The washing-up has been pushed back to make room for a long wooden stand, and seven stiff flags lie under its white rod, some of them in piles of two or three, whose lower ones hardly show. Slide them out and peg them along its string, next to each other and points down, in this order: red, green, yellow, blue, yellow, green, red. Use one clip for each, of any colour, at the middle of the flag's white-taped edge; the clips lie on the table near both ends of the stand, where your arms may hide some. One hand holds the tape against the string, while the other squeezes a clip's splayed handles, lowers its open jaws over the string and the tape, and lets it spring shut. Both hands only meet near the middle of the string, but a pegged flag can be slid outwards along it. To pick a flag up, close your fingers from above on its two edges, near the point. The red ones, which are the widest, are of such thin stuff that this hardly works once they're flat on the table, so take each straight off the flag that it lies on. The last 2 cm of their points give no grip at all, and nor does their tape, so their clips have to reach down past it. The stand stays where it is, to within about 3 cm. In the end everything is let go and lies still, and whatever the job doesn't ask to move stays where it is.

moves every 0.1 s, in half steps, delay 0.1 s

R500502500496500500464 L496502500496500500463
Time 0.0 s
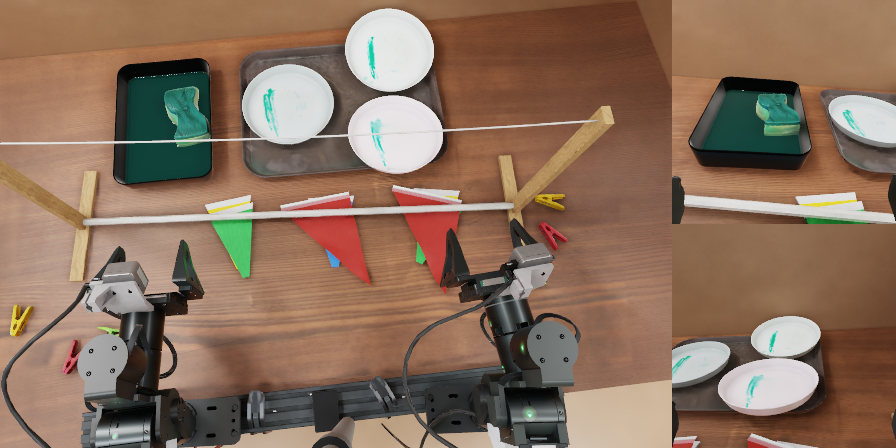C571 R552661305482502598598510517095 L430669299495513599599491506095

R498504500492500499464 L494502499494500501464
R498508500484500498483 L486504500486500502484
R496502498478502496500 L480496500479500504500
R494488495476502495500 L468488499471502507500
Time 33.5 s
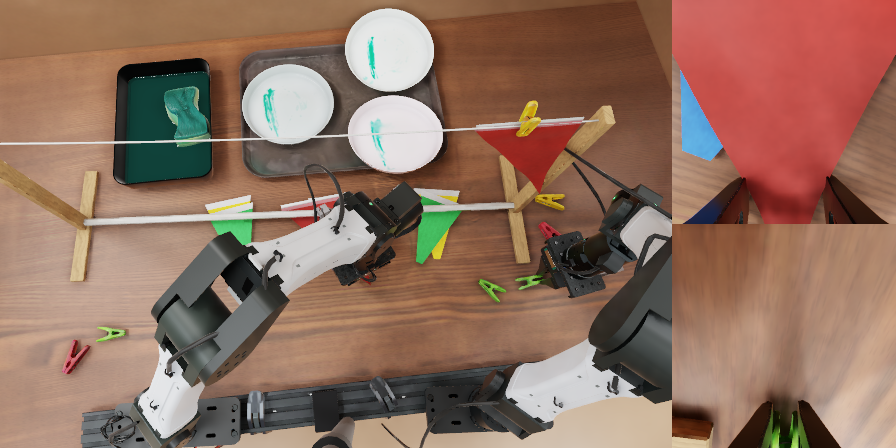C571 R593712295481598494526499404012 L509712299501600500588500547035

R500498502500500500489 L502502496498500500487
R500498500500500500489 L502502496
R500494500 L499496492
R500488498 L495490487
R502474500 L499488474
R502462500 L500486460
R507450509504500496490 L502486446
R514444518509500495490 L509484437
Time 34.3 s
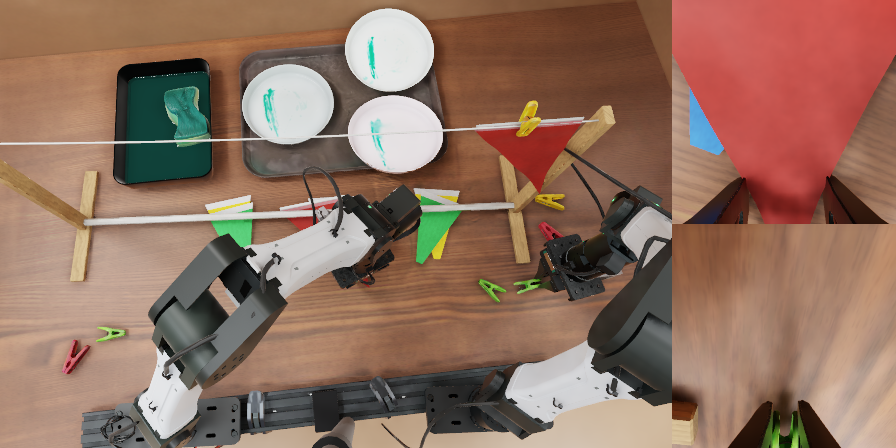C571 R591710292478597491526497404012 L508712297500600499588500547035

R516448520509500493490 L513482431
R514456518509500493490 L515480433
R512468517509500495490 L514480445
R512476515507500495490 L513480457501496494490
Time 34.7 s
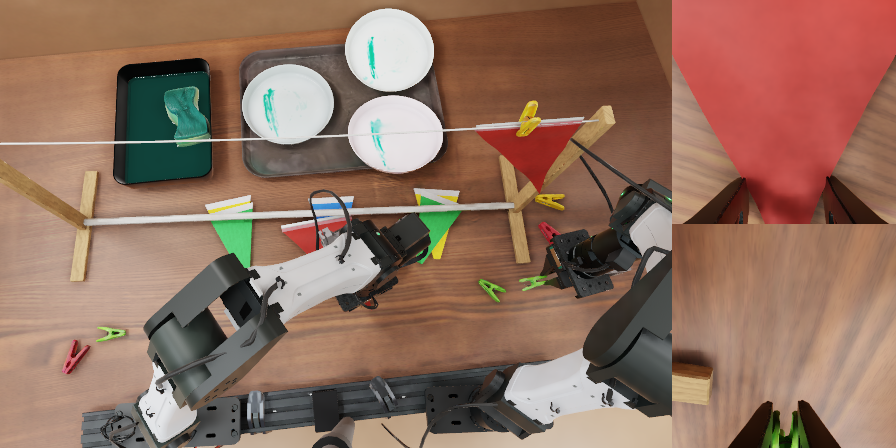C571 R592705293479597491526497404012 L509712287498600498589502546035

R512480515506500497490 L509480475503496494490
R511482513506500497490 L508480485503498494490
R510482515507500495490 L507478491503498494490
R511484513506500497490 L507480493503498494490
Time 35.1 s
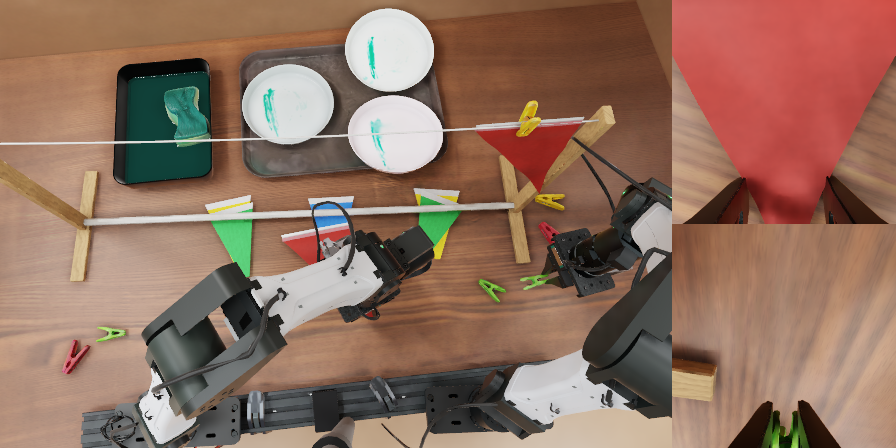C571 R592704293479597492526497404012 L510712284498600498588502547035

R509484511506500497490 L507478493503498494490
R505490507 L507478493503500494490
R502496502 L508480497503500494490
R502498502 L508480503505498494490
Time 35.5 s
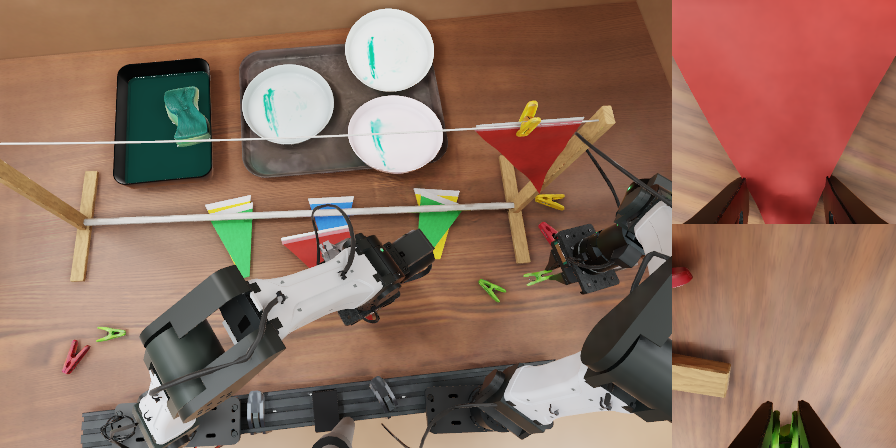C571 R593703295481598494527499404012 L510711283499600497588502547035

L505484507
L504492504
L500498504
hold
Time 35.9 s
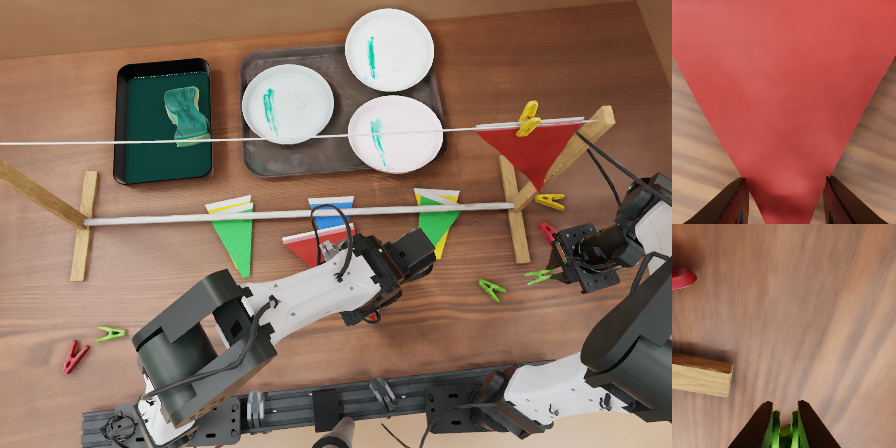C571 R593702295481598494527500404012 L511709283501600498588500547035

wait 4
R490496501502496500490 L494496501
R482490502504494500490 L486492498506502501490
R459474504512486501490 L467482492512502501490
R435464505518478502490 L449474488520504502490
R399450505524468505490 L431468489528504503490
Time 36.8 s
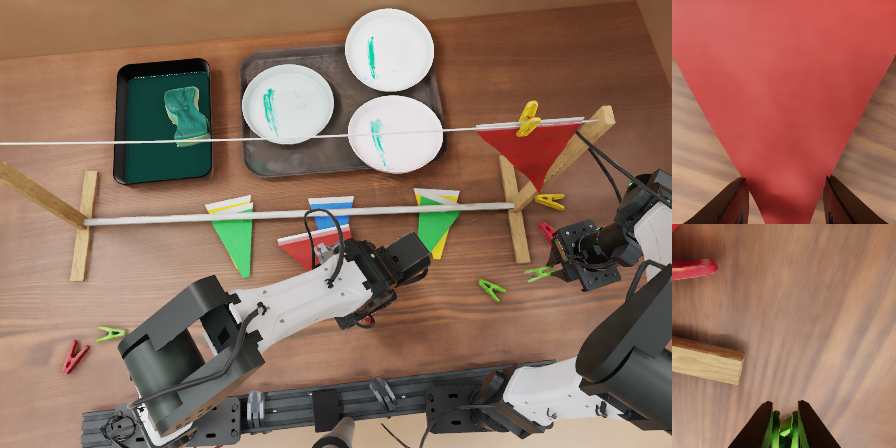C571 R591699296484599499531504405012 L507708281502600501588498547035

R375444503527462507490 L416466491532504505490
R361438503531456509490 L408466498533504508490
R357436503533456512490 L407466504535504508490
R355438498533454512490 L408468510536506506490
